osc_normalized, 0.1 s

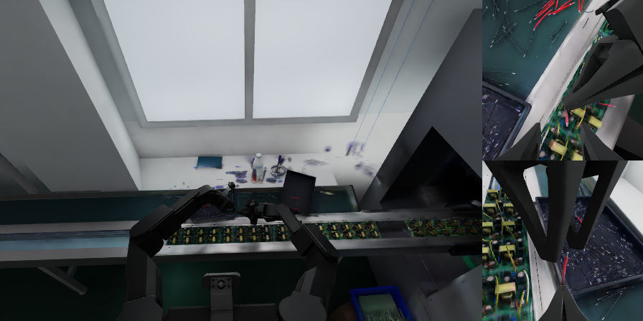R 549 -50 91, 27 89 -36, 96 -23 15, 0. L 554 -13 119, 2 -59 -81, -80 -49 34, 32. Camera -109 -54 1141, 70 -1 -72, -3 -100 -2

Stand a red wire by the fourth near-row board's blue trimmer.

[0.000, 0.000, 0.000, 0.000, 0.000, 0.000, 1.00, 0.000, -0.009, -0.015, -0.006, -0.006, -0.004, 0.66]
